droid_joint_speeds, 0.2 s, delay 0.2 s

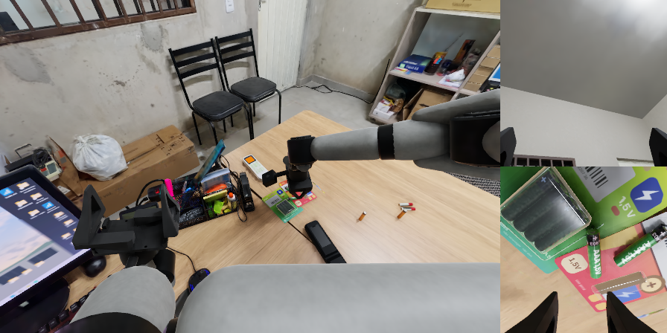R joints -62 22 -85 -88 3 59 -52, 471 -88 57, 1 -15 -99, 100 1 1, 32. L joints 52 19 22 -141 9 -79 -3, 239 241 372, 26 -18 95, 19 -95 -23, 89. Torso joints 607. Base. Camera 64 61 602, 70 2 -72, 0 -100 -2

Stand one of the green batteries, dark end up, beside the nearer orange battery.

[0.06, -0.08, 0.00, 0.12, -0.04, 0.00, 0.00, 0.65, 0.00, 0.00, 0.00, 0.00, 0.00, 0.00, 0.00, 0.01, 0.000, 0.000, 0.001, 0.02]
